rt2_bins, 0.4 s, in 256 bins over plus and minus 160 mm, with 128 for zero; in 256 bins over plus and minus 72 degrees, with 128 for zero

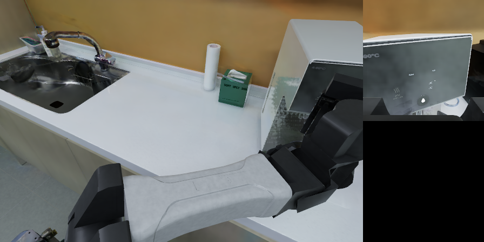R 505 -333 269, 99 -14 3, -14 -99 -3, 40. Camera 70 -210 544, 67 36 -65, 47 -88 0

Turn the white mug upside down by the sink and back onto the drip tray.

0 120 142 89 128 127 116 117
